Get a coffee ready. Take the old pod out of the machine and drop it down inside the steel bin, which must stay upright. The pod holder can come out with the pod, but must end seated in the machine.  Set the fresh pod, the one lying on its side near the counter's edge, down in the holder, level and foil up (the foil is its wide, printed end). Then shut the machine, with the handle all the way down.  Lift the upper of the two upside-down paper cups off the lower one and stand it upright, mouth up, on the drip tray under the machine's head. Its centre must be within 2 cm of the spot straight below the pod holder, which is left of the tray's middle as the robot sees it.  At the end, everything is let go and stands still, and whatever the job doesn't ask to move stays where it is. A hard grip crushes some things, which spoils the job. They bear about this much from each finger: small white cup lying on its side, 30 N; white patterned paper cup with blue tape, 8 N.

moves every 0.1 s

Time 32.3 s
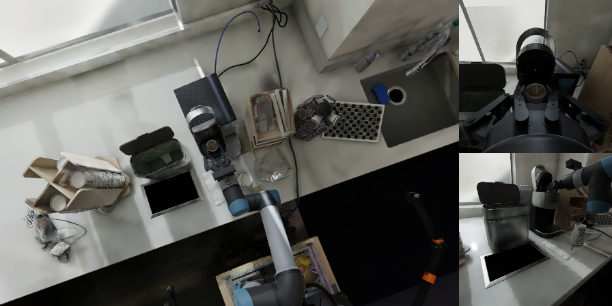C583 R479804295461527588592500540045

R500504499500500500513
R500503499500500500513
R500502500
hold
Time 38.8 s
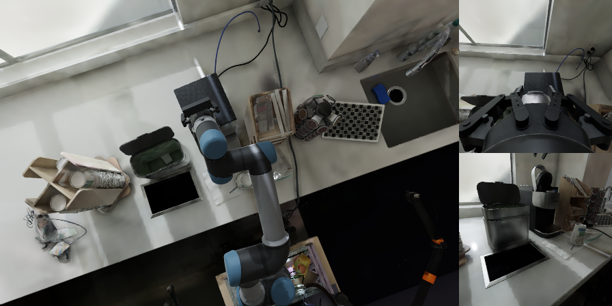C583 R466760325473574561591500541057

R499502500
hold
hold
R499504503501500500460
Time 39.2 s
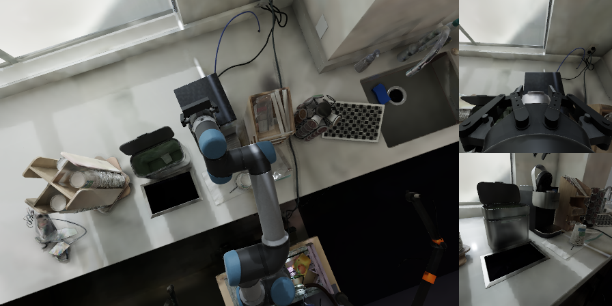C583 R465761325473575561591500541057

R498509506501500500460
R497513508500500500460
R496515510
R496518511500500500460
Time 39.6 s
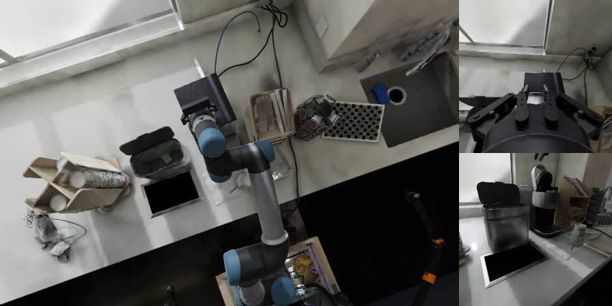C583 R465763327473574561591500541025

R495519512500500500468
R495519512500500500482
R495519512500500500483
R498515507500500500491
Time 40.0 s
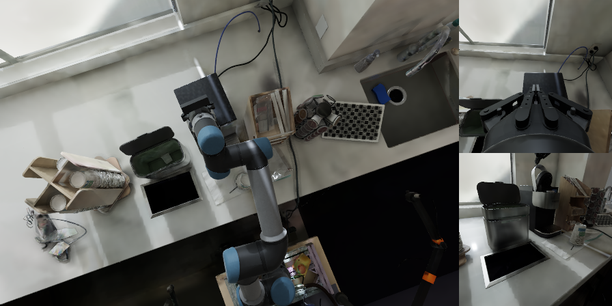C583 R464767329473574561591500541002

R500512501
R503507494
R506503488
R508498483
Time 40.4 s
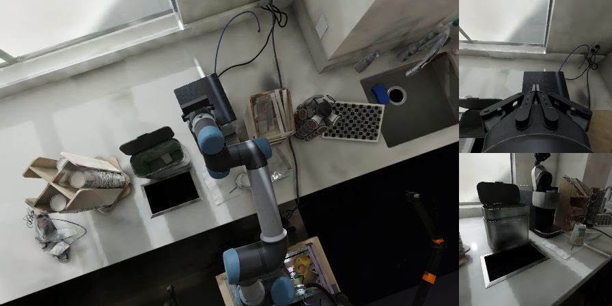C583 R464770329473575561591500541001

R510495479
R511495478
R511496477
R511498477
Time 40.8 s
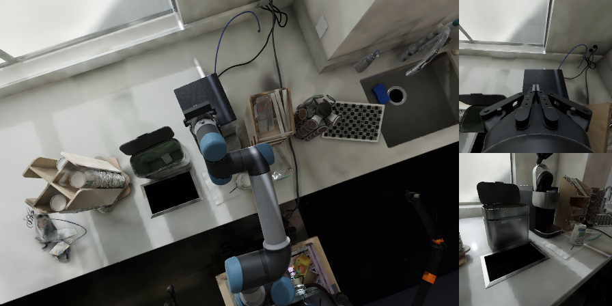C583 R466768324473574562591500541001

R511499477
R512500477
R512500477
R510501482
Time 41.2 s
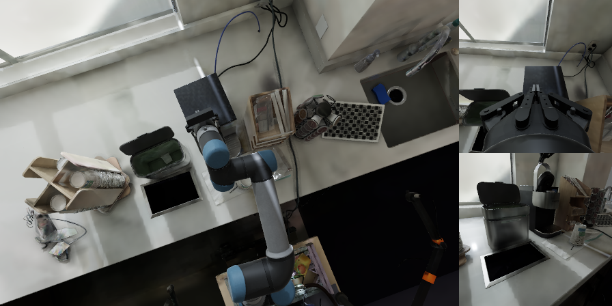C583 R468768319473574561591500541001

R510500482502500501499
R511500481503500501499
R512500480505500502499
R512500478506500502499
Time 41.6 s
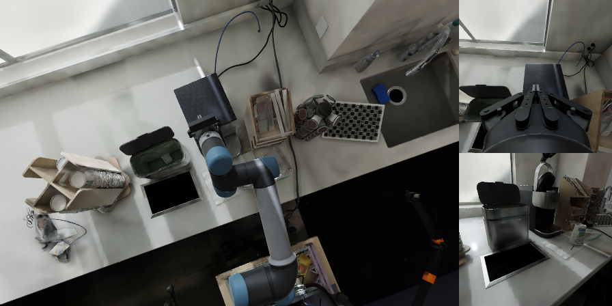C583 R470768314472573563591500541001

R511500482505500502499
R511500482505500502499
R511501482506500503499
R511501480506500503499
